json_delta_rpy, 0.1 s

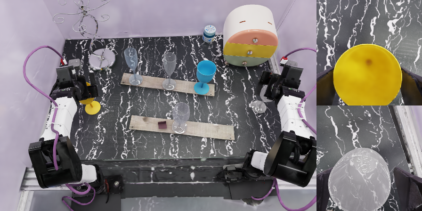R 291 -437 127, 63 -29 -72, -41 -91 0, 90. L 365 347 136, 69 8 -72, 11 -99 0, 90. Camera -174 47 962, 47 -1 -88, -8 -100 -3

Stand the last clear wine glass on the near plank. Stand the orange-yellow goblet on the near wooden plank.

{"right": {"grip": 1.00}, "left": {"position": {"x": 0.3, "y": 0.0, "z": 0.1}, "grip": 1.00}}
